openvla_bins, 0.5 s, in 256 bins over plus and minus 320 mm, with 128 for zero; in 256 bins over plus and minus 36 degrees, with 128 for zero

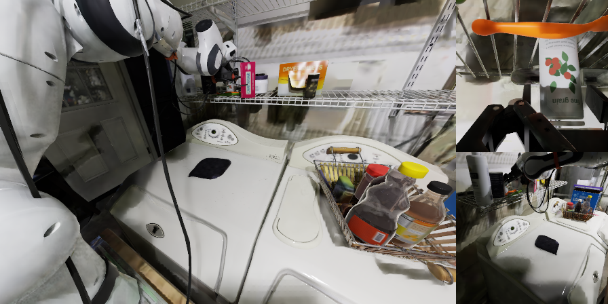R 12 -409 844, 30 15 94, -94 -12 32, 62. Camera 441, -6 -86 -51

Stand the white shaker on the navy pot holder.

128 128 128 128 128 128 64
